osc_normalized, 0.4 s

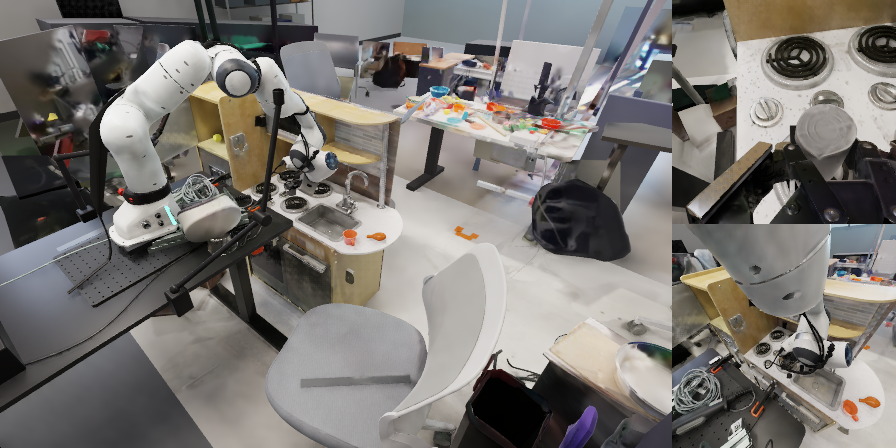R 547 -26 104, 3 78 -63, 100 -7 -4, 38. Camera -317 -1081 903, 60 54 -60, 67 -74 1

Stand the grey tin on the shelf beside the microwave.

[0.183, -0.170, 0.442, -0.038, -0.031, -0.452, 1.00]
